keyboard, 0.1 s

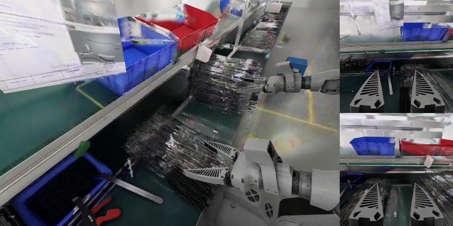R 371 434 743, -78 35 52, 55 -1 84, 119. L 88 438 308, -77 37 52, 56 2 83, 119. Base. Camera 818, 0 64 77, 100 0 0

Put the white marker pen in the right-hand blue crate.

R> x1 L> x1 B 4 -3 0.0
